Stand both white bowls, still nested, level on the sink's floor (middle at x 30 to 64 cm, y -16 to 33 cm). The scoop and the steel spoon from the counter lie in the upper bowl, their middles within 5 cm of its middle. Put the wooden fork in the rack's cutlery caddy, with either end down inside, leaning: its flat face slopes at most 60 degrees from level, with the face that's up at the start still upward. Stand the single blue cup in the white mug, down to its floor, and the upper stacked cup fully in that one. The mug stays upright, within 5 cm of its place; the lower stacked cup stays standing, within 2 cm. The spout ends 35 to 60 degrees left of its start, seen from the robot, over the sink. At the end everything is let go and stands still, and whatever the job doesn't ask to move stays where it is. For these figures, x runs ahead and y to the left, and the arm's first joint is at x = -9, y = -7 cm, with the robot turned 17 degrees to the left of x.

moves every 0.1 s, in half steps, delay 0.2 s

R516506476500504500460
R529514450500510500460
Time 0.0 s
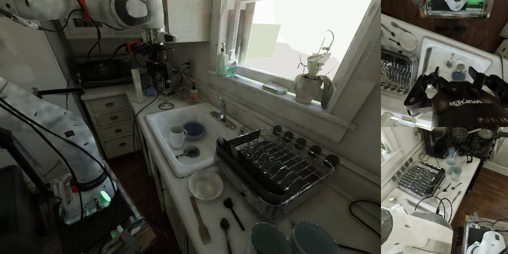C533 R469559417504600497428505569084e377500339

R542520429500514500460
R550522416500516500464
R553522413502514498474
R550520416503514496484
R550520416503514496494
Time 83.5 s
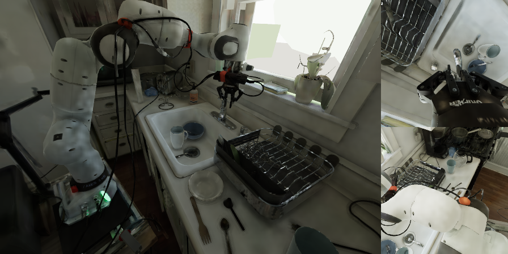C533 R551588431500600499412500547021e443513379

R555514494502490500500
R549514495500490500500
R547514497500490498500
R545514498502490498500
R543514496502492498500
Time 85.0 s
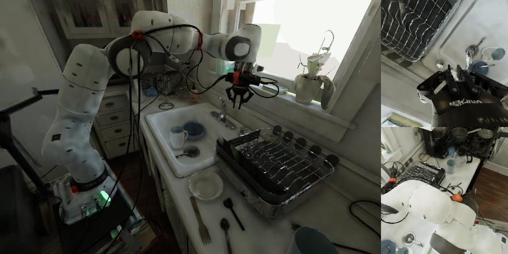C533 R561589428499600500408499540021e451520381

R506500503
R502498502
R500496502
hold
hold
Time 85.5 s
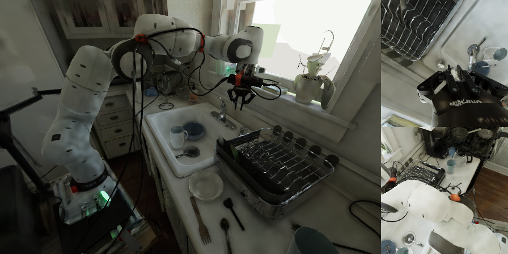C533 R562590428499600500408499539021e452522381

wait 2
R484528500498508500500
R470554498498516500500
R468556497498516500500
R452566495498520502500
R443568492498524500500
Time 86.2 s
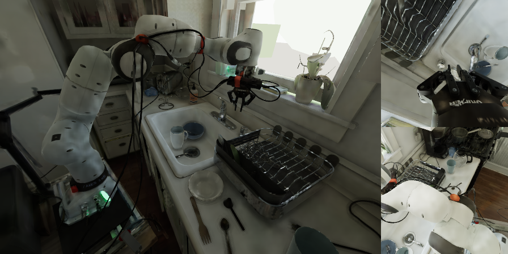C533 R562595429500600500409500542021e452521381

R447550490498522500500
R426534492498526500500
R408518493500532500500
R391504501500536500500
R378498505498538500500
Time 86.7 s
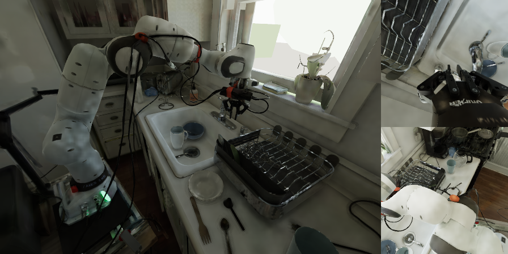C533 R556605430500600500415500552021e448518381

R373494510498538500500
R373494514498538500500
R378496521498538500500
R382498524498538500500
R389500531498538500500
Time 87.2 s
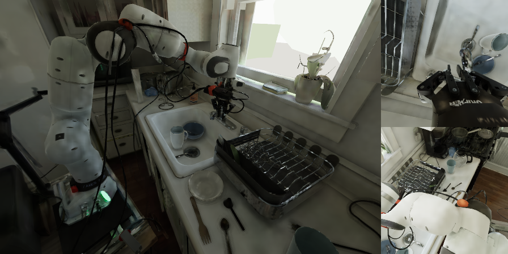C533 R539605435500600500428499569021e437510380

R394500535498538500500
R404500539498536500500
R416500537498534498500
R431500533498528498500
R449500517498520498500
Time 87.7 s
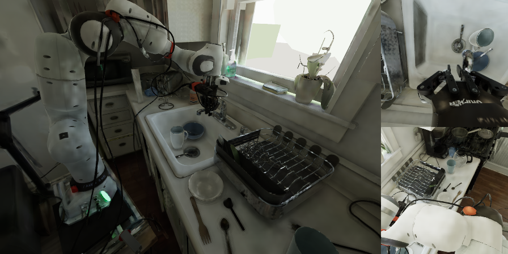C533 R523605444499600500443499582021e429505379

R458500510498518498500
R463500507498516498500
R464500509498516500500
R464498509498514500500
R466498509498512500500
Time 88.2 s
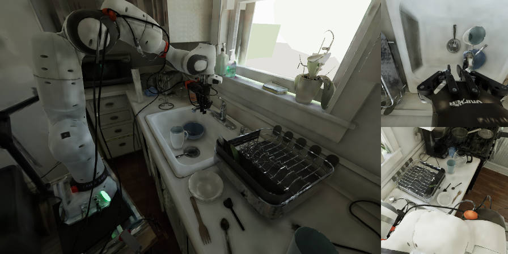C533 R518605449499600501451499587021e427504380

R467498507498512500500
R467498507498512500500
R467498507498512500500
R471498504498510498500
R474498498498506498500
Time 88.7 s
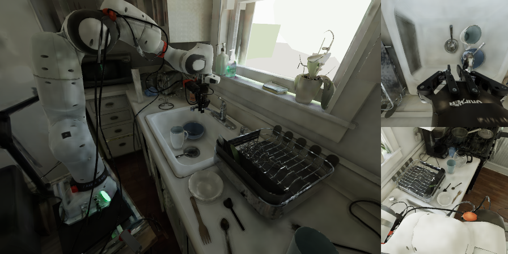C533 R516605452499600501456499590021e426504380

R477498495496506497500
R479498491
R481500491
R481500489
R483498490
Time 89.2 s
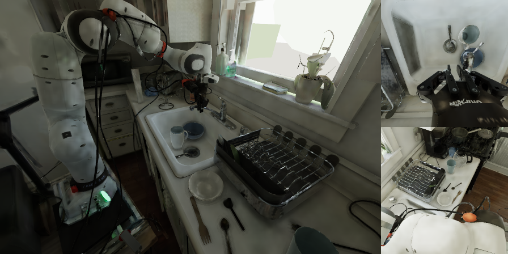C533 R515605453499600501458499591021e425504380

R489498492
R495498495
hold
R504502499
R504502499
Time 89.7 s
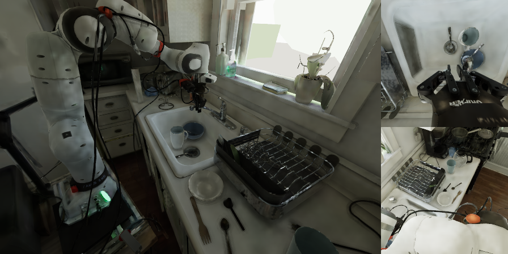C533 R512605452500600500459500591021e424503379

R504502501
R504502501
R504502501
R504502501
R504502501
R504502501
R504502501
R504502501
R504502501
R504502501
R504502503
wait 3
R502498502
R502496502
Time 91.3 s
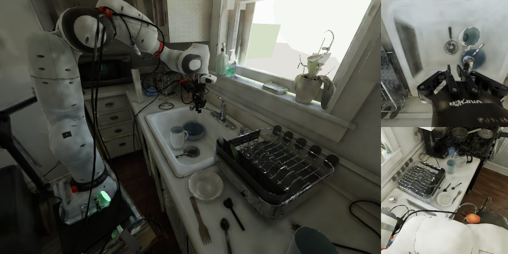C533 R512605452500600499459501591021e424503379

R502496502
hold
hold
hold
hold
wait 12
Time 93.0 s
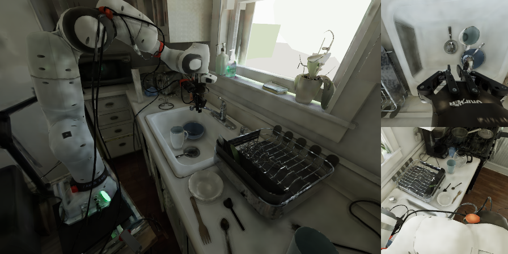C533 R513605452500600500459501591021e424503379

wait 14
R508492473
R516484444
R521476422
R514476405504500501500
R500480399508500501500
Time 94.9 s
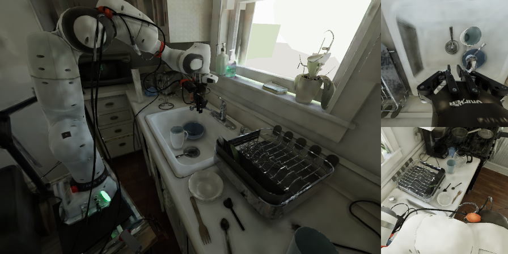C533 R515604447500600499459501591021e423502378

R486486399510500501500
R476492398512502502500
R474496399514502500500
R473498403514502498500
R475498404515502496500
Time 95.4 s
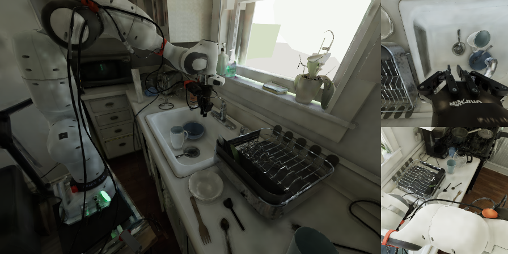C533 R518601429498600502459497591021e419500371

R477500404515502496500
R479500408517504496500
R481500406517504494500
R481500406517504494500
R483500409515502494500
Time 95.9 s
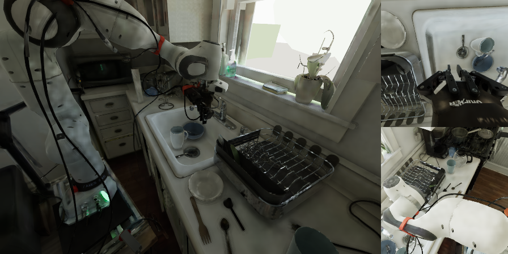C533 R516600411496600508460491591021e413497364

R483500409515502494500
R483500409515504494500
R484500411517504494500
R484502411517504494500
R484502411515504494500
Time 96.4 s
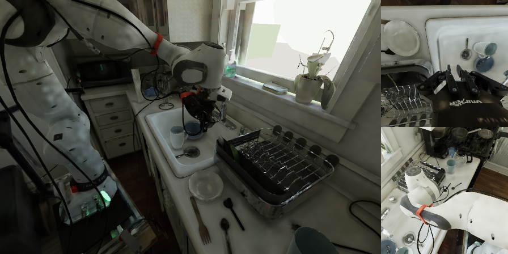C533 R515600393496599515460485591021e407496358

R484502413515504496500
R482504413515504496500
R482506413515502496500
R482508415514502498500
R482514417520508499500
